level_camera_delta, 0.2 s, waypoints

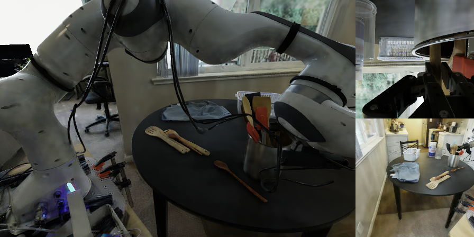R 356 297 531, 13 44 89, -99 0 15, 18. Camera 477, -1 44 90, 100 2 0

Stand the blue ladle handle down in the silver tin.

R500500500500500500487
